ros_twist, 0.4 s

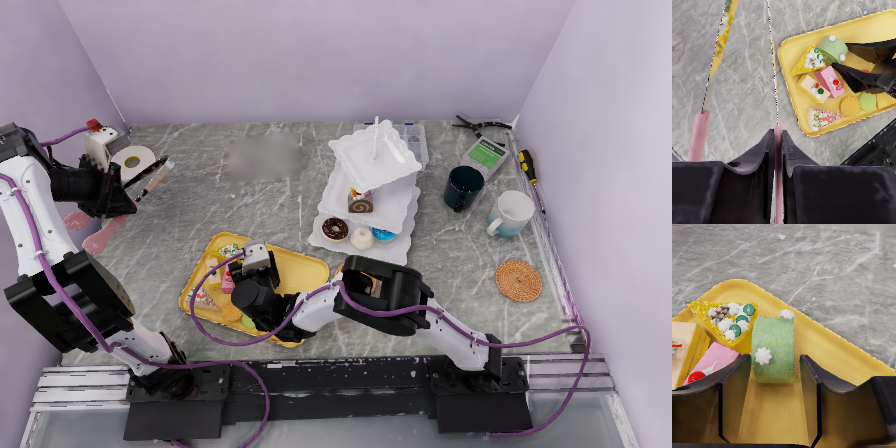R 262 178 41, 93 32 -20, 32 -95 -2, 45. L 279 376 257, 47 -52 -72, -60 -78 17, 5. Camera -192 7 941, 52 -3 -85, -3 -100 2

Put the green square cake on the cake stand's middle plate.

right_twist: {linear: {x: 0.001, y: 0.000, z: 0.001}, angular: {x: 0.00, y: 0.00, z: 0.00}}
right_gripper: {position: 0.046}
left_twist: {linear: {x: 0.000, y: 0.000, z: 0.000}, angular: {x: 0.00, y: 0.00, z: 0.00}}
left_gripper: {position: 0.000}
